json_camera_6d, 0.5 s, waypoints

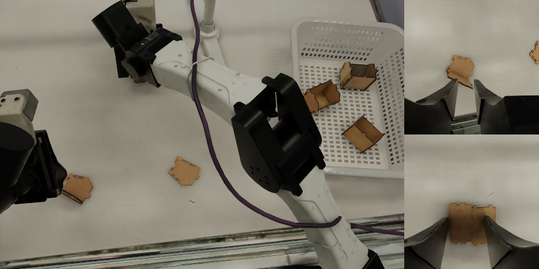R -132 -158 804, -13 -34 93, 99 -10 10, 50. L -247 61 598, 6 -29 96, 99 -10 -9, 22. Camera 719, 9 -37 -93
{"right": {"position": [-0.132, -0.158, 0.804], "rotation": [-0.056, -0.935, -0.349, 0.990, -0.098, 0.103], "gripper": 0.050}, "left": {"position": [-0.247, 0.061, 0.598], "rotation": [-0.124, -0.952, -0.280, 0.990, -0.101, -0.095], "gripper": 0.022}}

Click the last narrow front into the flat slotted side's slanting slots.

{"right": {"position": [-0.136, -0.167, 0.797], "rotation": [-0.024, -0.927, -0.375, 0.989, -0.077, 0.127], "gripper": 0.049}, "left": {"position": [-0.248, 0.061, 0.598], "rotation": [-0.122, -0.952, -0.280, 0.991, -0.100, -0.093], "gripper": 0.022}}
